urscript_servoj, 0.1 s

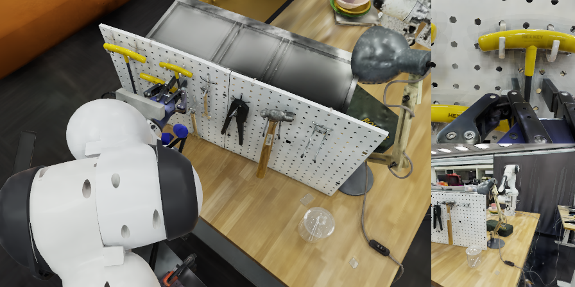R joints 45 24 11 -129 -141 111 -25, 505 483 306, 95 31 -1, 31 -95 6, 31. Camera 136 -16 1057, 35 33 -88, 70 -72 1
servoj([0.7786, 0.4239, 0.1887, -2.2428, -2.4535, 1.9289, -0.4427])
rq_move(165)

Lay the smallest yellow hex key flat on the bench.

servoj([0.7795, 0.4270, 0.1875, -2.2399, -2.4630, 1.9314, -0.4407])
rq_move(255)
